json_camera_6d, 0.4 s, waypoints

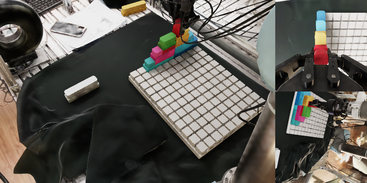R 147 -225 854, -1 60 80, 58 66 -48, 32. Camera 716, 2 -60 -80
{"arm": {"position": [0.147, -0.225, 0.854], "rotation": [0.816, -0.457, 0.354, 0.578, 0.657, -0.484], "gripper": 0.032}}

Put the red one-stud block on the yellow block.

{"arm": {"position": [0.147, -0.220, 0.861], "rotation": [0.816, -0.456, 0.355, 0.578, 0.654, -0.487], "gripper": 0.000}}
